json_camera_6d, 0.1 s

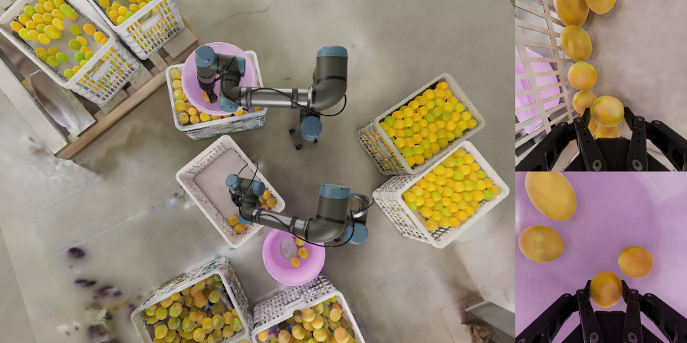R -243 -377 1175, -13 19 97, 53 84 -9, 59. L 2 175 1420, 40 42 82, -50 -64 58, 68. Camera 1473, 1 -8 -100
{"right": {"position": [-0.243, -0.377, 1.175], "rotation": [0.836, -0.507, 0.208, 0.533, 0.841, -0.094], "gripper": 0.059}, "left": {"position": [0.002, 0.175, 1.420], "rotation": [-0.767, 0.641, 0.045, -0.503, -0.643, 0.577], "gripper": 0.068}}

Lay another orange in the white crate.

{"right": {"position": [-0.241, -0.380, 1.160], "rotation": [0.836, -0.508, 0.209, 0.534, 0.840, -0.093], "gripper": 0.019}, "left": {"position": [-0.004, 0.168, 1.407], "rotation": [-0.766, 0.641, 0.044, -0.504, -0.642, 0.577], "gripper": 0.068}}
